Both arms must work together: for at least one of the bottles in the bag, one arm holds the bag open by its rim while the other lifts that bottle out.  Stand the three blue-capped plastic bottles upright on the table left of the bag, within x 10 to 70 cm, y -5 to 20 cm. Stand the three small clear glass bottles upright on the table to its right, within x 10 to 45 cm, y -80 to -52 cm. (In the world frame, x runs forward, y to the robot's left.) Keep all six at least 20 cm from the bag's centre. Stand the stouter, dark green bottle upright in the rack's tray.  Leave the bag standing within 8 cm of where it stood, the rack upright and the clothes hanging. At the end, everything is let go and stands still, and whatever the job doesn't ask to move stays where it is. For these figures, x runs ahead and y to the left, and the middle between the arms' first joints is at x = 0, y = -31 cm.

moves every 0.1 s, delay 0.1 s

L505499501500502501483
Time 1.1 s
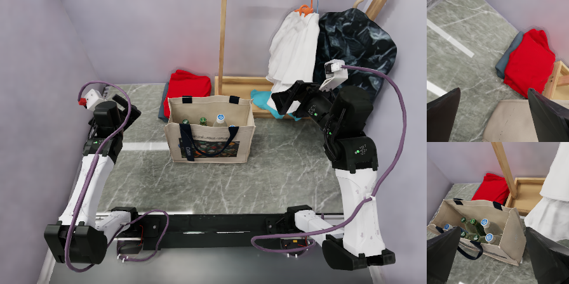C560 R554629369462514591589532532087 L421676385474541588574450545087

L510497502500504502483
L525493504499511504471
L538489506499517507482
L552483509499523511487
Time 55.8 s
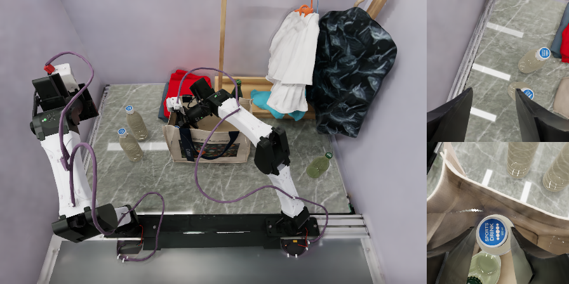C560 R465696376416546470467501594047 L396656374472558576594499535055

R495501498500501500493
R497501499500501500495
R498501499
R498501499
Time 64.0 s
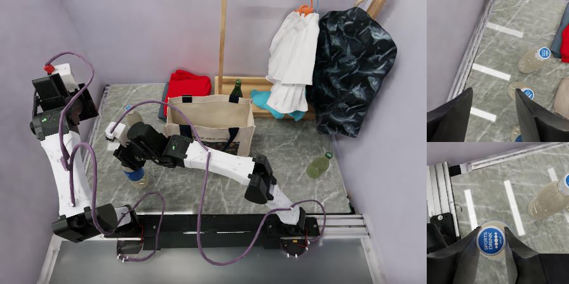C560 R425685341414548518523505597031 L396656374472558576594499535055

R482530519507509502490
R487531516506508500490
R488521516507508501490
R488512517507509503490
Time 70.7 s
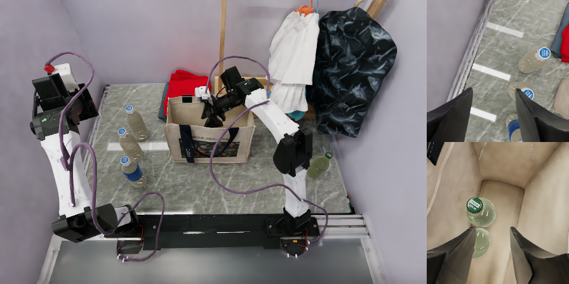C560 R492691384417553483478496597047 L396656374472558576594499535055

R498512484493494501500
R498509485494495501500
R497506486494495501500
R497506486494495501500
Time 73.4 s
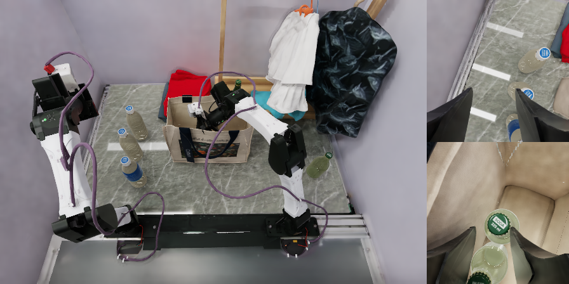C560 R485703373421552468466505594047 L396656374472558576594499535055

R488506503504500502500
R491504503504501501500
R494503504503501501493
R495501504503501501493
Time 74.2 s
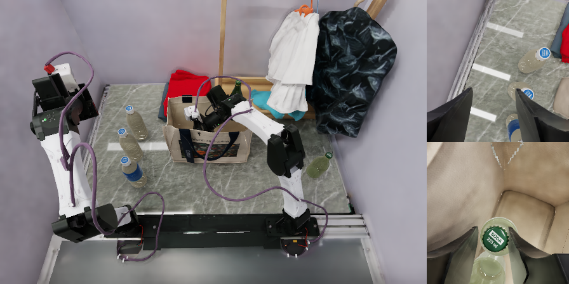C560 R482705373419551469466503594041 L396656374472558576594499535055

R498499502503500500460
R499499502502500499460
R501500501501500499471
R501500500500500499472
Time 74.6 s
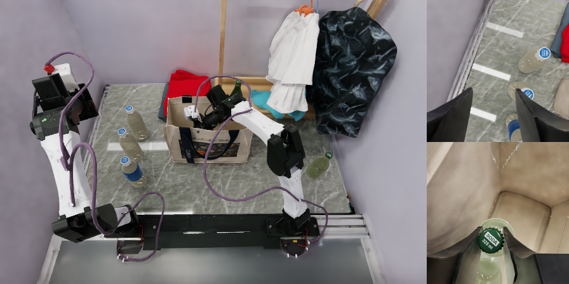C560 R482705374419551470466501594029 L396656374472558576594499535055

R501500500500500499472
R501500499500500499472
R501495500
R501491500500501499490
R500482501500503500490
R499473503500504502490
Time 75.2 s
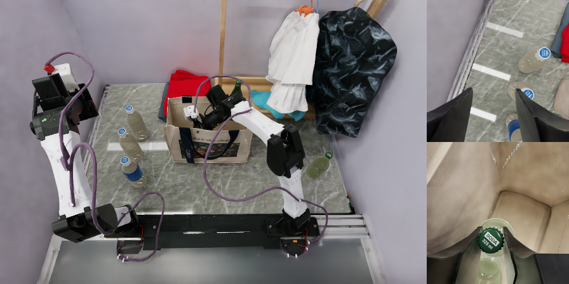C560 R482705374420552470466501594029 L396656374472558576594499535055

R499473504500504502490
R499473503500503503490
R498474503501502504490
R498473502501501505490
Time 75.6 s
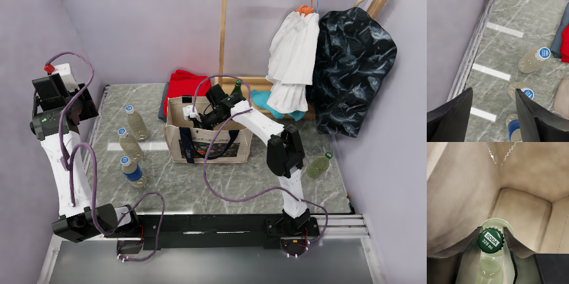C560 R482705374421554472469503595029 L396656374472558576594499535055

R498474502501501506490
R497474502501501506490
R497475502501501506490
R497476502501500506490
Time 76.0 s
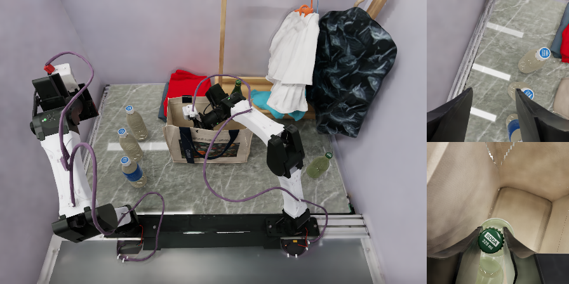C560 R482704374421554473470504595029 L396656374472558576594499535055

R497479501501499506490
R497482499502498506490
R497486498502498506490
R498489497501498505490
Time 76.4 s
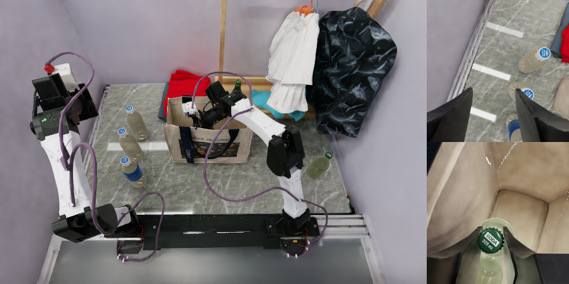C560 R481701375420553473470504595029 L396656374472558576594500535055

R498490498502498505490
R498491498502499504490
R499494499502499503490
R499498499
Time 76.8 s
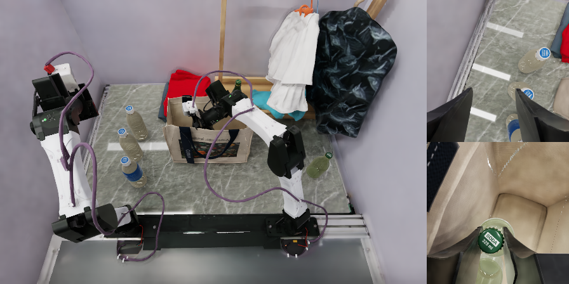C560 R481697374418550473469501595029 L396656374472558576594500535055

R500504500
R501508501
R501509501
R501507501
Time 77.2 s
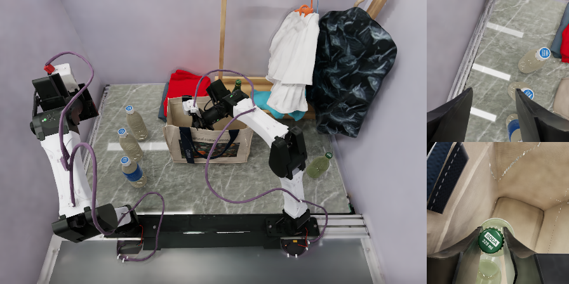C560 R481697374417550473469500595029 L396656374472558576594500535055

R501507501
R501506501
R501506501
R501506501
R500500503499501499490 L506501501499501499500
R500494505499502500490 L512502503498502499500
R501477512499506501490 L530504508496505499500
R502459519500509503490 L546507513494507498500
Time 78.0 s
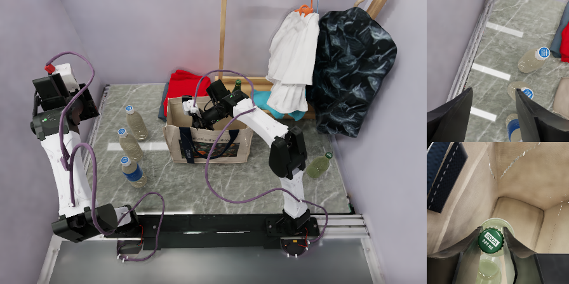C560 R481697374417550473469501595029 L399656374474559576595500533055

R507436525502515505490 L561509517492509498500
R513421529504519506490 L567509518492508498500
R522416525504523506490 L569510517491507499500
R529408519506526505490 L570510516491506499500
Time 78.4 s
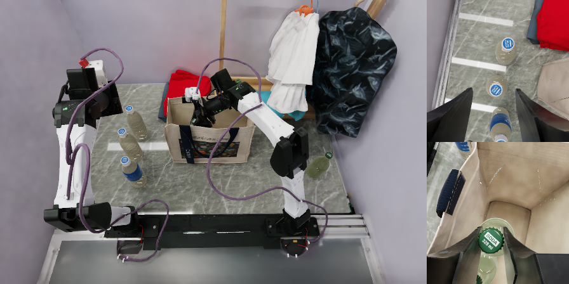C560 R483682381413546483482500598029 L422660381488566574599500516055

R538403512507528504490 L568511515491505499500
R542400507509529505490 L568512515492504500500
R548405503508530504490 L563512513493504500500
R553415500506531503490 L559512511494503500500
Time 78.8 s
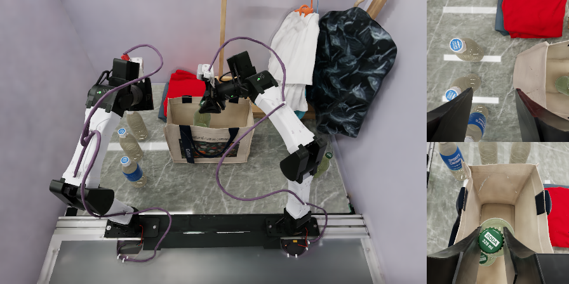C560 R493657382409542505503496600029 L446664387497572569600501503055

R557424498505533503490 L546512508494502501500
R559431497504534502490 L537512506495501501500
R562436494504535503490 L521510503495500502500
R564436492505535504490 L510508500496500502500
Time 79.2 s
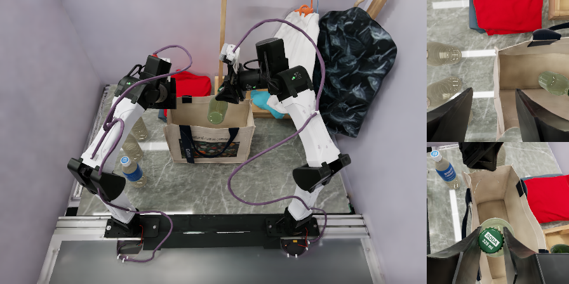C560 R509638378412540527528496596029 L460669390501576565600501497055

R568445488505536504490 L501503498498499502500
R571452484504537503490 L499499497
R573469480502538501490 L499498497
R574481478500538500490 L499498497
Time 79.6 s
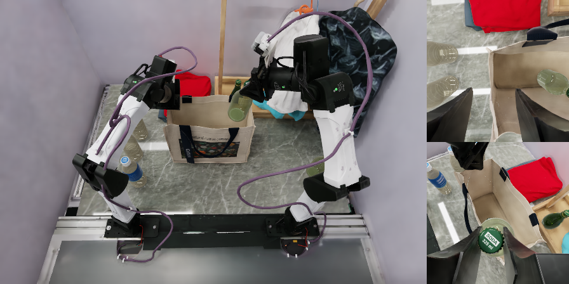C560 R528625369422538549552497585029 L461670391500577563600502497055

R573502481498538499490 L499498497
R571520486495538498490 L499498497
R566540498494537497490 L499498497
R561549509495536496490 L500498498
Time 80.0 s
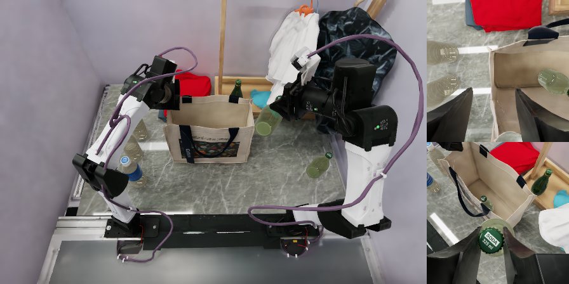C560 R548629355439543567575502566029 L461670390499578563600503498055

R558555521498534496490 L499497499
R556552529502533495490 L499498500
R555548535507532495490
R555545536510531494490
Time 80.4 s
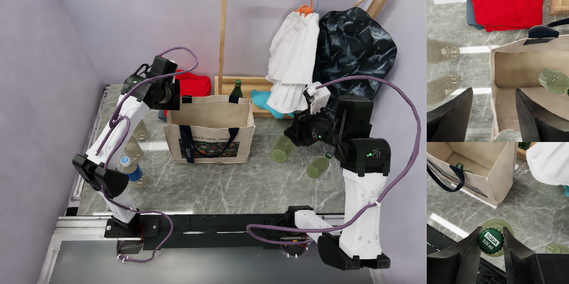C560 R562654351459555573589507544029 L461670390499577563600503498055

R556543536512531493490
R557542534512531493490
R557539534513530492490
R558537534513530492490
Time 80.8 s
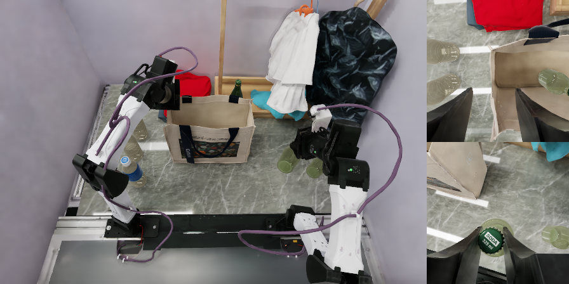C560 R573676352478557579597505523029 L461670390499577563600503498055

R555532533514528492490
R553527531514527491490
R547520529514524492490
R542516527514523492490
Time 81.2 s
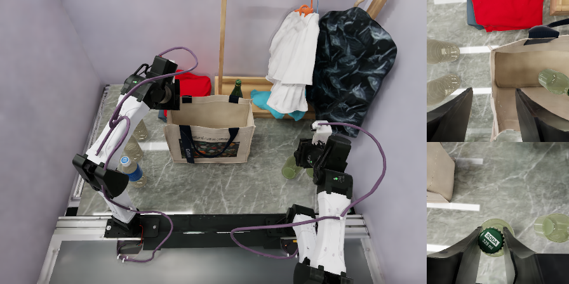C560 R582694354494557582600503506029 L461670390499577563600503498055

R535511524512520493490
R530510520510519494490
R525505516508516495490
R521502514506514496490
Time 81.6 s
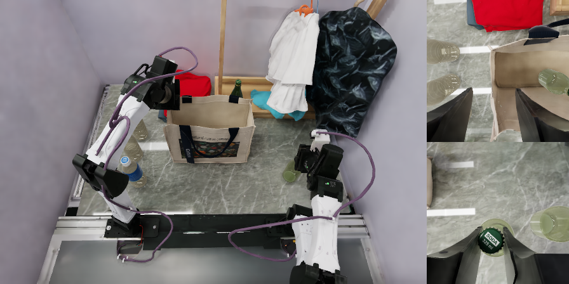C560 R586705355502557582600503496029 L461670390499577563600503498055

R519493514506511496490
R518491514506510495490
R518490514506510495490
R518489514506510495490
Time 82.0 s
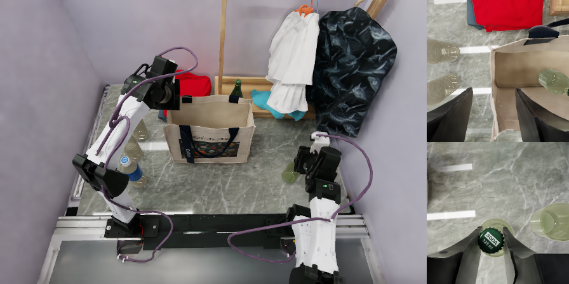C560 R586706355503555583600503495029 L461670390499577563600503498055

R518490513505510495490
R518490513504510495490
R518489513505509494490
R516489512505508495490
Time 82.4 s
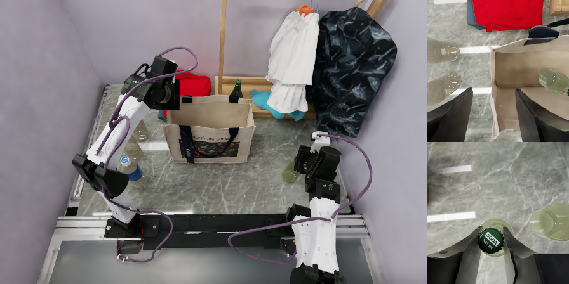C560 R587706356506555583600503491029 L461670390499577563600503498055

R514489509505506495490
R511489506505505496490
R507490505505503497490
R504492503504501498490
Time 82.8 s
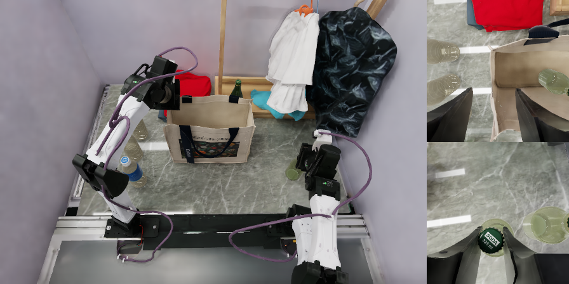C560 R590705358511553584599500487029 L461670390499577563600503498055

R502495502
R500497501
hold
hold
